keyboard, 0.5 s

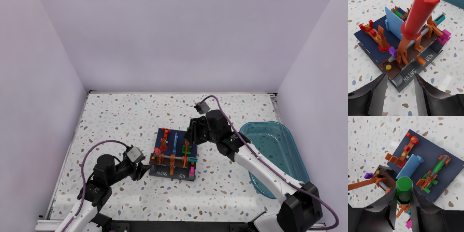R 52 775 435, -60 55 58, 80 37 47, 18. L -120 822 336, 73 31 61, 64 -2 -77, 43. Camera 996, -1 83 56, 100 1 0

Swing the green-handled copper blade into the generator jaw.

R> d6 f30 w27 k20 e1 j3 x18 L> a37 r7 w15 k12 q7 j12
